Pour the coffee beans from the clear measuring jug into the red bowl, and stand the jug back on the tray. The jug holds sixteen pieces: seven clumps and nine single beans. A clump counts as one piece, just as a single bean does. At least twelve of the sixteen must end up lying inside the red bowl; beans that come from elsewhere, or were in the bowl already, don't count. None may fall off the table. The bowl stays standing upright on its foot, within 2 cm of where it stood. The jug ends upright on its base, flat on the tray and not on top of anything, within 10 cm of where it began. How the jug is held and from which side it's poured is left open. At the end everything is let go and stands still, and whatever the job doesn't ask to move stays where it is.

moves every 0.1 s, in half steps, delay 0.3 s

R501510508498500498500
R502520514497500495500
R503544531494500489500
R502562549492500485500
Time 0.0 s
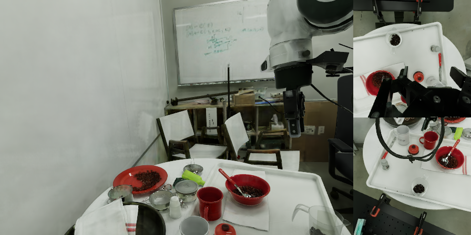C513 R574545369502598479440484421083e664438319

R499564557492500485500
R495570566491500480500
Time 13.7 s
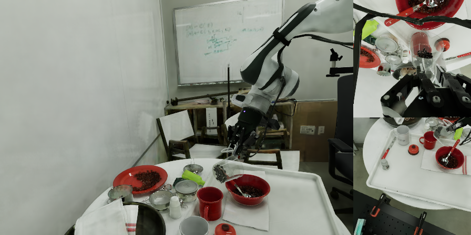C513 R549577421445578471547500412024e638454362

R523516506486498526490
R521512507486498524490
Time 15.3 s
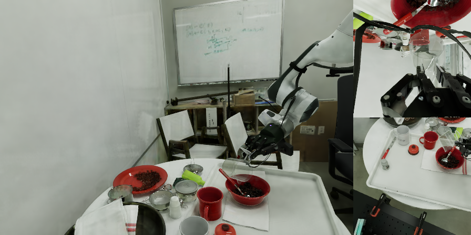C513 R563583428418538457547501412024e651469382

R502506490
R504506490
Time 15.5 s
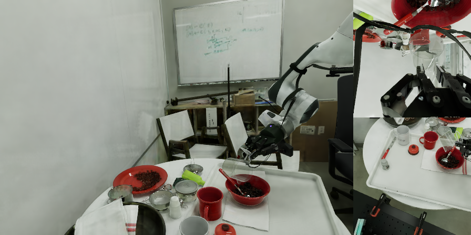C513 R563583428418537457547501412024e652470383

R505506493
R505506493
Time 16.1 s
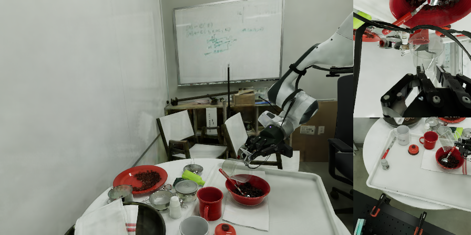C513 R562583428418536456547500412024e652471383

R505500497
hold
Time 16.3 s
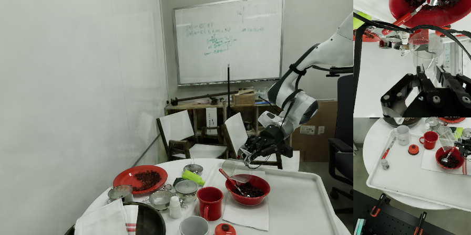C513 R562584427418536456547500412024e652471383

hold
hold
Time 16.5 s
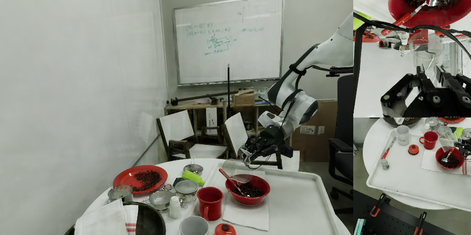C513 R563584427418536456547500412024e652471383

hold
hold
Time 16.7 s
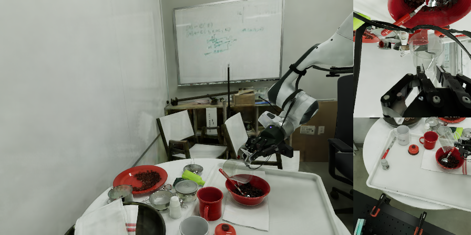C513 R563584427418536456547499412024e652471383

R494496497505500495490
R491494494506500491490
R480490489514502478490
R470490483520502465490
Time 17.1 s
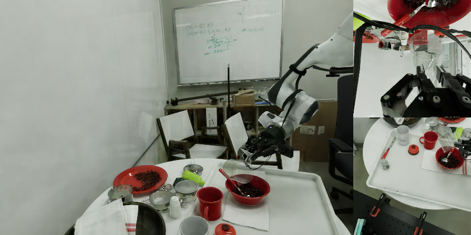C513 R563584427418536456548499412024e652471383

R461486476526502454490
R454478468531502448490
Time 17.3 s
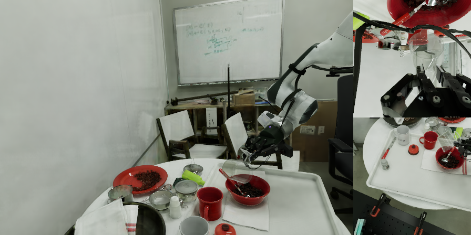C513 R562584427419538455548499412024e651470383

R455470466533502447490
R459468465533502447490
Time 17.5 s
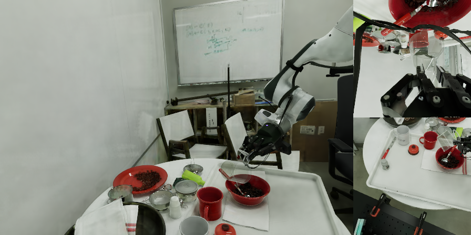C513 R559583426422545457548499412024e648467380

R465468468533504449490
R468470473533504449490
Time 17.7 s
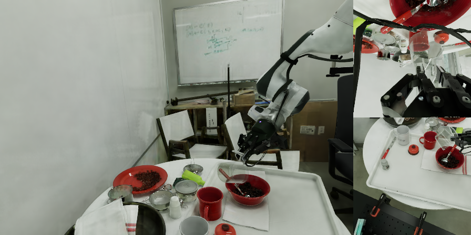C513 R555582424429557459549498413024e644462374

R470476475532506451490
R467478478532506451490
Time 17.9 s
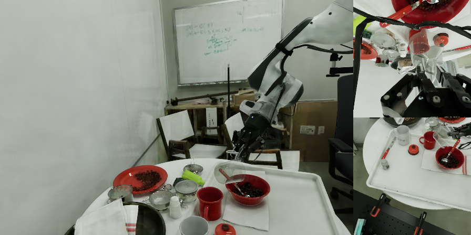C513 R550579421438569463549498413024e640458368

R467482478532506452490
R467486480532504452490
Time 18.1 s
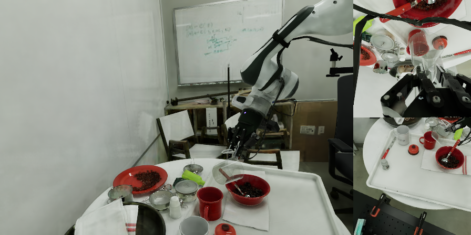C513 R547576419448580469549498413024e637454362

R478488474530506454490
R485490469529506456490
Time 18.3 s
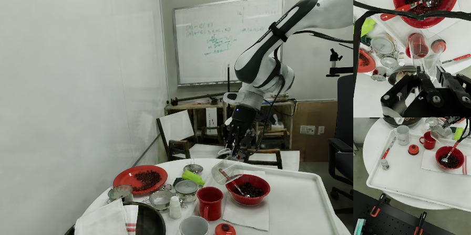C513 R544574416460588475549498413024e634452357

R500494460527512458490
R512496453523518457490
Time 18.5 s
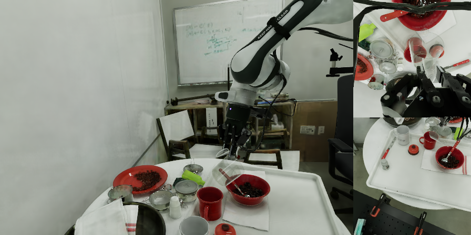C513 R542573413473595482549498413024e632451353

R524498451519528458490
R532500451516534462490
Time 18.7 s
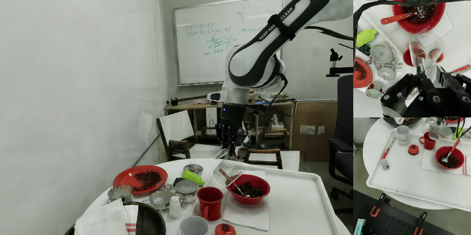C513 R541573411484598490547499412024e630451349

R537502457514538464490
R541506462511542467490
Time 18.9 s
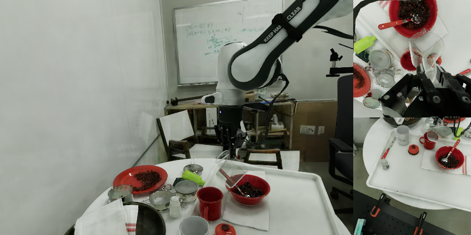C513 R542573407495600497543499410024e628450346

R544508467509544467490
R543512471507544469490
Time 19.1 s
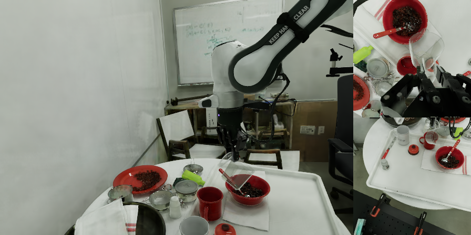C513 R544573403506600501534499406024e627450344

R543516474505544468490
R540522476503544468490
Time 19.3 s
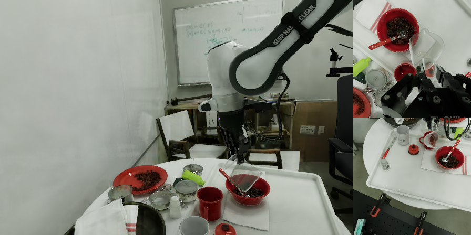C513 R548573400515599503524499403024e626450342

R542530480499544467490
R542538480497544467490
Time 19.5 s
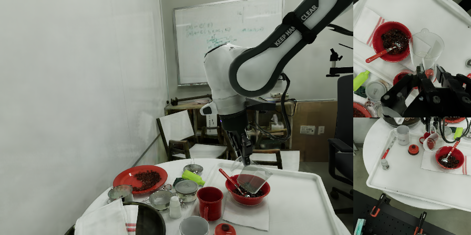C513 R553573397524597503512500401024e626450341

R544544481495544467490
R546548479493544468490
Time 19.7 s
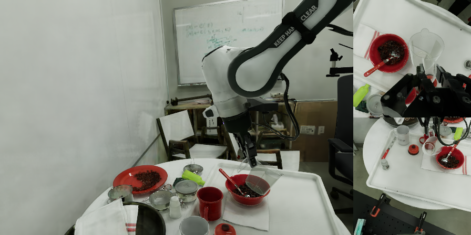C513 R558573395532595500500500400024e625450341

R547552475489546470490
R549554473487546469490
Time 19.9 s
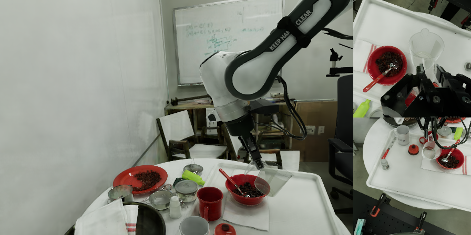C513 R563575393540592496488501401024e623452342

R551558476484546471490
R552562478482546473490
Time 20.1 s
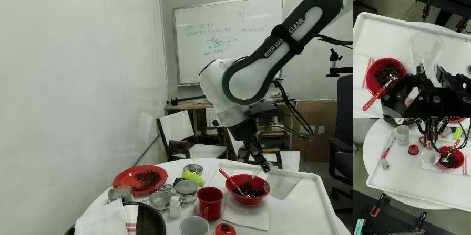C513 R568577392547588491477502403024e621453344

R552568480480546474490
R554572480478548474490
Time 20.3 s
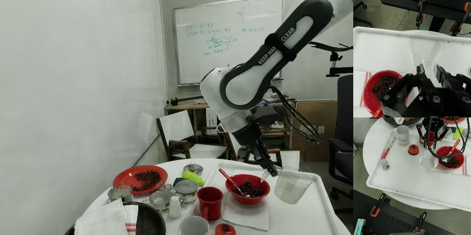C513 R574580390552584483466502406024e618456345

R533560485482536483490
R527568486482530487490
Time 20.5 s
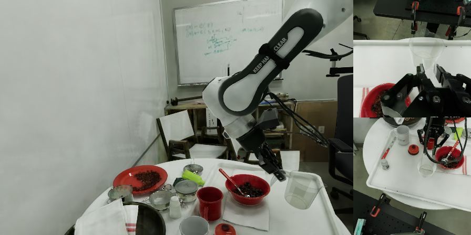C513 R579584389556579475456503410024e616458348

R521570483484528489490
R522572479484526489490
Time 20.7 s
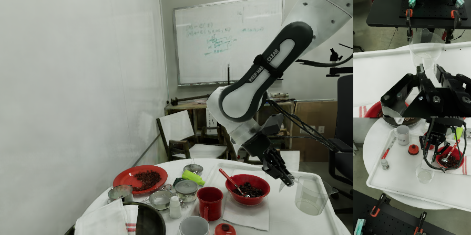C513 R585588388558574465446503416024e614461351

R515564482485522492490
R502562486488516496490
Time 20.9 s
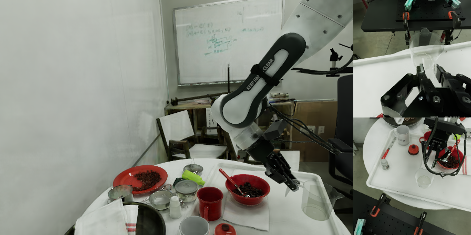C513 R588592387558571459441502419024e613464354

R491556491492510499490
R485552492494508501490
